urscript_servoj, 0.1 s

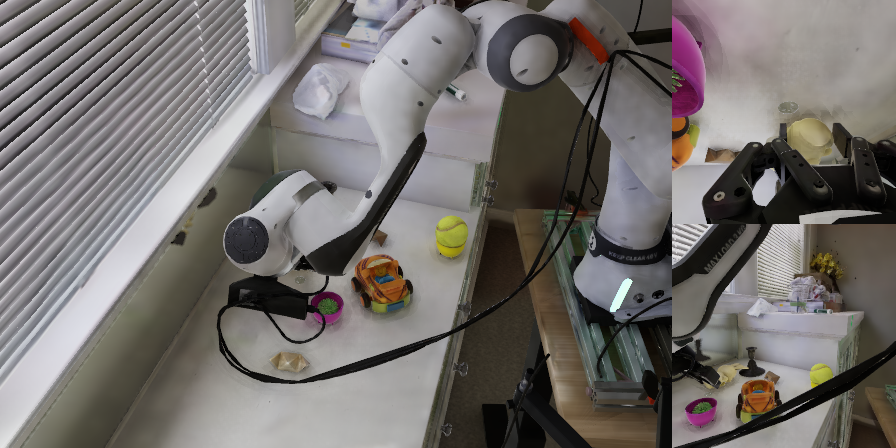R joints 1 43 17 -95 -53 106 146, 612 8 22, -10 -67 -74, 98 -17 3, 55. Camera 477 1007 959, 4 -77 -64, -100 -5 0
servoj([0.0098, 0.7530, 0.2957, -1.6517, -0.9284, 1.8413, 2.5503])
rq_move(95)

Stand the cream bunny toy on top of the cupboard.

servoj([0.0178, 0.7295, 0.3033, -1.6593, -0.9217, 1.8302, 2.5479])
rq_move(31)
